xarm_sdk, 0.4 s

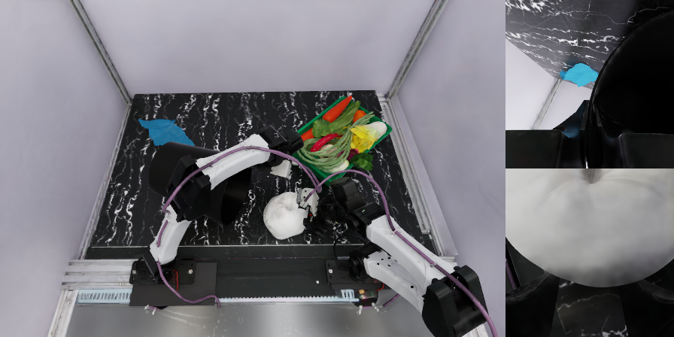R 149 -154 54, 21 69 -69, 96 -28 1, 61. L 338 51 141, 45 30 -84, -89 26 -38, 6. Camera -183 8 936, 52 1 -86, 0 -100 -2
right.set_servo_cartesian([148.7, -154.0, 53.9, 178.8, -46.5, 74.8])
right.set_gripper_position(598)
left.set_servo_cartesian([338.0, 51.2, 140.7, -155.5, 22.7, -96.2])
left.set_gripper_position(59)

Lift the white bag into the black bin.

right.set_servo_cartesian([178.7, -93.7, 63.3, 165.6, -58.3, 85.3])
right.set_gripper_position(608)
left.set_servo_cartesian([341.8, 43.6, 135.7, -154.1, 19.9, -94.7])
left.set_gripper_position(0)
